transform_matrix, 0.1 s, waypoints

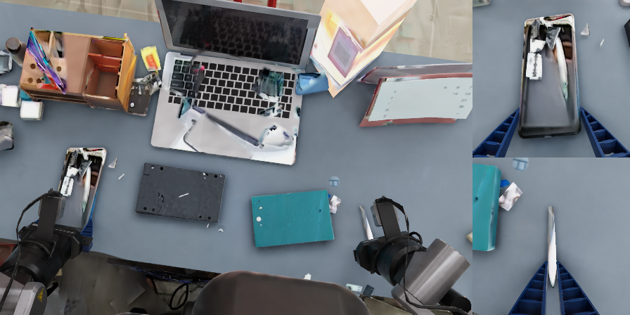R 254 -266 15, 27 11 -95, 37 -93 -1, 12. L 212 382 15, 59 0 -80, -2 -100 -2, 81. Camera 143 12 1163, 22 3 -98, 14 -99 0
right matrix: 0.889 0.366 0.274 0.254 0.348 -0.931 0.114 -0.266 0.297 -0.006 -0.955 0.015; gripper: 0.012
left matrix: 0.804 -0.024 0.594 0.212 -0.029 -1.000 0.000 0.382 0.594 -0.017 -0.804 0.015; gripper: 0.081

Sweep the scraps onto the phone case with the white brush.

right matrix: 0.890 0.365 0.274 0.253 0.346 -0.931 0.115 -0.265 0.297 -0.008 -0.955 0.019; gripper: 0.029
left matrix: 0.809 -0.038 0.587 0.211 -0.039 -0.999 -0.011 0.381 0.586 -0.014 -0.810 0.018; gripper: 0.101
